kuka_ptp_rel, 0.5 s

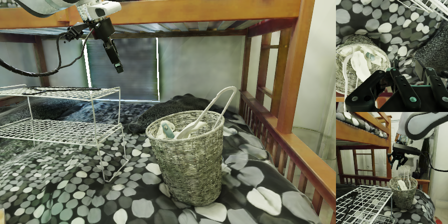R joints 11 -15 13 -123 -5 130 52, 529 225 459, 37 5 -93, 38 90 20, 36. Camera 219 -467 524, 58 76 -30, 79 -61 -1

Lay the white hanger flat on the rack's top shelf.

PTP_REL {A1 -1.88, A2 -0.07, A3 -3.81, A4 -1.98, A5 -0.09, A6 5.06, A7 -6.14}
GRIP(36.3)
